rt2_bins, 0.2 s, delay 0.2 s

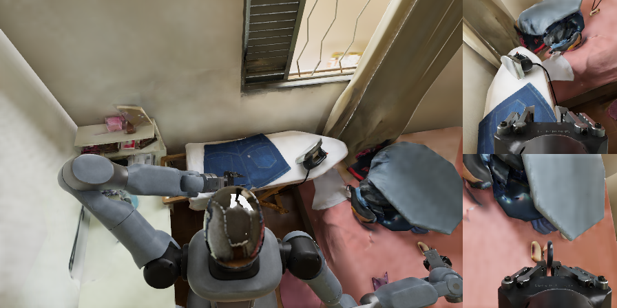R 23 -905 301, 40 -56 -73, 6 -78 63, 7. L 361 -77 481, 32 -72 -61, -87 3 -49, 34. Camera -152 16 1485, 55 -4 -83, -7 -100 0

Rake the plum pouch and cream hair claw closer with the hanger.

0 128 136 131 130 128 128 255 128 128 128 128 128 128 168
